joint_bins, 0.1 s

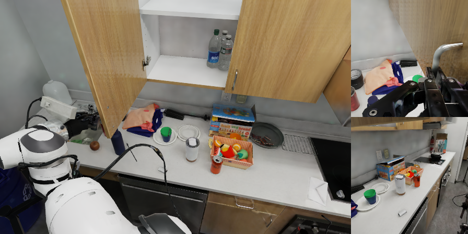R joints 12 -23 50 -117 -57 111 -83, 376 405 589, 92 -25 -31, -26 -96 0, 9. Camera -143 -23 1122, 72 16 -67, 22 -98 0

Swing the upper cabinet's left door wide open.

130 125 129 127 131 125 128 63
